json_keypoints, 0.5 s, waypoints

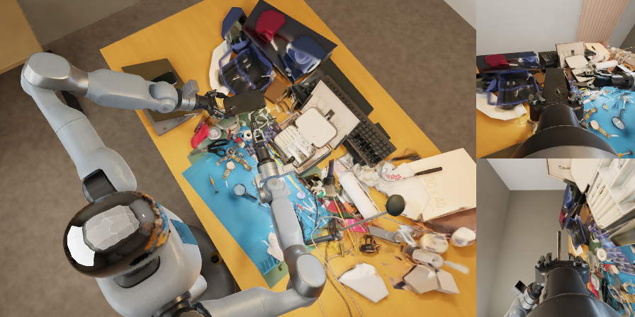R 520 287 173, 28 96 1, 0 1 -100, 46. L 487 385 170, 76 -22 -62, -27 -96 0, 82. Camera 154 -192 1352, 19 30 -94, 84 -53 0
{"right": {"points": [485.9, 171.9, 172.0, 519.6, 286.9, 205.9, 519.7, 287.2, 139.4]}, "left": {"points": [396.3, 410.8, 244.3, 473.4, 335.9, 170.6, 501.1, 433.7, 170.3]}}

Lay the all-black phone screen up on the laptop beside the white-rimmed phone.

{"right": {"points": [500.4, 225.3, 171.2, 533.3, 340.8, 204.1, 534.2, 340.5, 138.1]}, "left": {"points": [396.4, 411.0, 244.3, 478.9, 355.7, 170.6, 495.6, 413.9, 170.4]}}
